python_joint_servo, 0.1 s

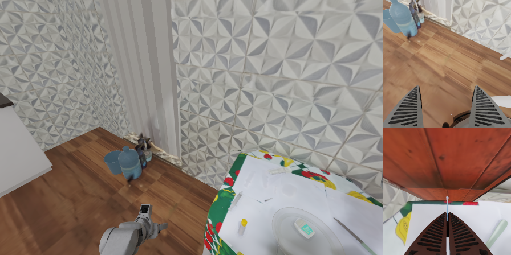R joints 66 -69 -164 -71 -157 25 -49, 356 -742 88, -13 -37 -92, -87 49 -7, 2. L joints 67 0 0 -102 0 54 -1, 442 218 -152, 51 -2 -86, -1 -100 2, 119. Base. Camera 47 23 692, 84 1 -54, 0 -100 0
right.servo_j([1.148, -1.211, -2.864, -1.235, -2.746, 0.433, -0.857])
right.gripper.move(0.002)
left.servo_j([1.169, -0.003, 0.007, -1.779, -0.008, 0.950, -0.010])
left.gripper.move(0.119)
base.move(0.000, 0.000, 0.000)

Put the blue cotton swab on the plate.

right.servo_j([1.145, -1.211, -2.864, -1.234, -2.749, 0.433, -0.860])
base.move(0.000, 0.000, -0.001)
